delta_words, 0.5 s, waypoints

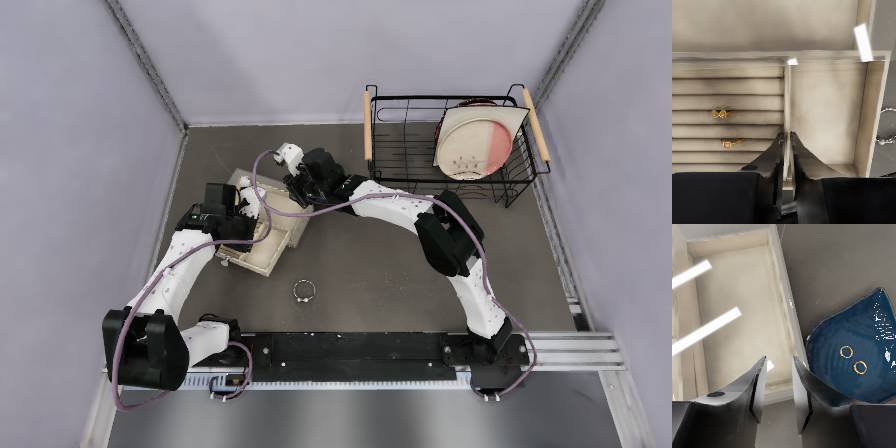R -140 823 553, -71 51 48, 56 0 83, 26. L -249 837 411, 19 87 45, 92 1 -40, 7. Camera 946, -3 88 48, 100 3 0

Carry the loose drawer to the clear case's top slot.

R right 3 down 10 near 3 tipnear 1 tipright 2 L right 7 down 5 away 11 ccw 2 close 6
